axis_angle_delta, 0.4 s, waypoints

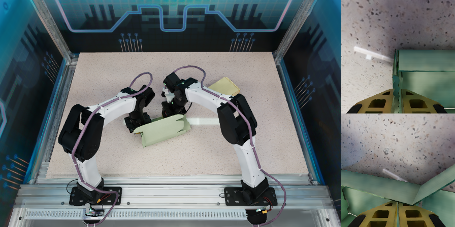R 337 29 40, -6 41 -91, 32 -86 -41, 0. L 271 144 40, -5 0 -100, 35 -94 -1, 7. Camera -167 7 946, 50 0 -86, 0 -100 0

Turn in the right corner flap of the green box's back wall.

right position: -0.2 -0.2 -0.6; rotation: -0.53 0.85 0.05 1.4
left position: 0.4 -0.1 -0.2; rotation: -0.19 -0.61 0.77 1.2; gripper: 0.5
